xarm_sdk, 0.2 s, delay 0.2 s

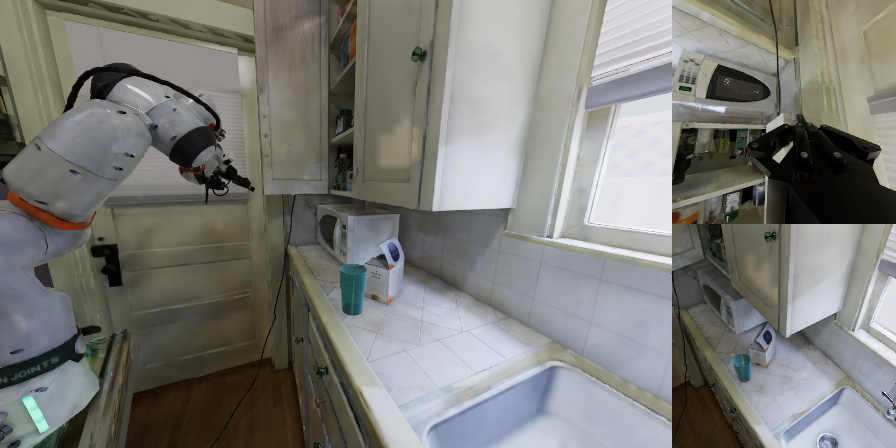R 573 495 379, 81 19 -55, -21 98 3, 0. Camera 216 -617 415, 62 76 -19, 78 -63 1
arm.set_servo_cartesian([572.5, 495.2, 378.8, 177.0, 56.7, -170.1])
arm.set_gripper_position(3)

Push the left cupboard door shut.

arm.set_servo_cartesian([582.5, 523.4, 389.0, 179.5, 55.9, -169.4])
